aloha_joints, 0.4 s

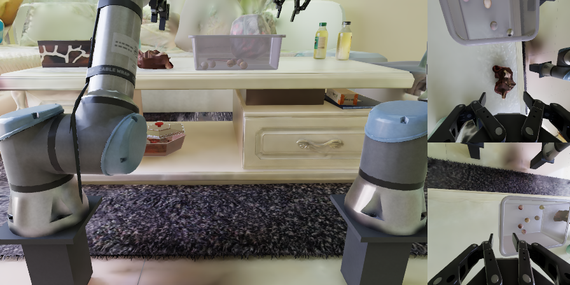R joints -73 -103 -64 -98 103 -164, 590 -245 172, 0 25 -97, -2 97 25, 48. L joints -94 -125 -32 -129 96 94, 620 204 144, -26 12 -96, -95 14 27, 88. Camera -559 3 121, 94 0 -34, 0 -100 -1
[-1.639, -2.181, -0.551, -2.250, 1.680, 1.644, 1.00, -1.274, -1.795, -1.124, -1.719, 1.805, -2.863, 0.55]

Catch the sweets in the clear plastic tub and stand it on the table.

[-1.639, -2.181, -0.551, -2.250, 1.680, 1.644, 1.00, -1.276, -1.796, -1.114, -1.729, 1.805, -2.864, 0.55]
